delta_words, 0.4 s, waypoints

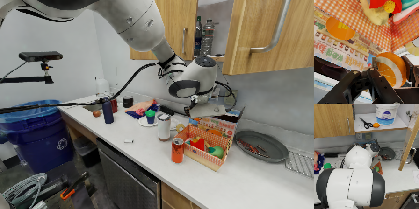R 210 322 596, 15 86 48, -99 15 6, 40. Camera 531, -1 38 93, 100 2 0

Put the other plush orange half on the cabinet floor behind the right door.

R right 10 up 100 near 70 tipaway 8 cw 27 tipleft 3 close 40
